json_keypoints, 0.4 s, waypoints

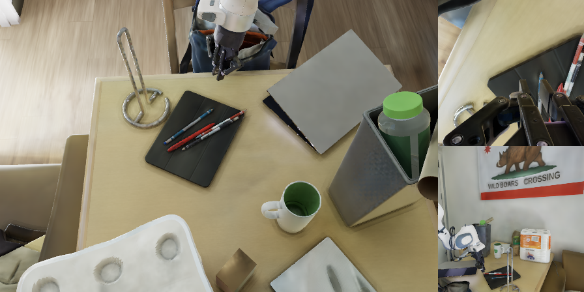R 622 19 111, 20 -18 -96, 73 68 2, 19. Camera 1281 112 974, -45 -6 -89, -14 99 0
{"arm": {"points": [597.8, 41.3, 226.0, 607.8, 6.1, 110.1, 636.2, 32.6, 111.0]}}

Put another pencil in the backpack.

{"arm": {"points": [648.7, 24.7, 196.4, 661.9, -15.3, 82.3, 689.4, 13.3, 82.3]}}
